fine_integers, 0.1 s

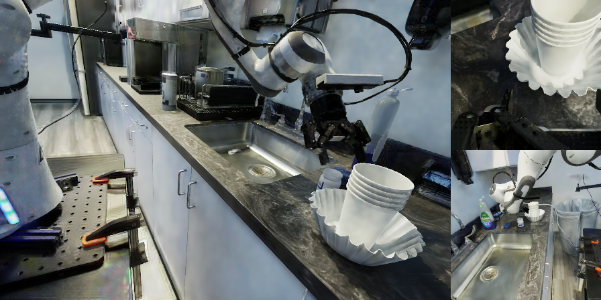R 632 -216 111, -15 -72 -68, -96 27 -8, 87. Camera 194 -481 300, 43 81 -40, 90 -42 11
63227,-21559,11061,14336,-19625,7157,8723

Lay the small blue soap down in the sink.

67329,-19652,10354,15246,-21948,5061,8746
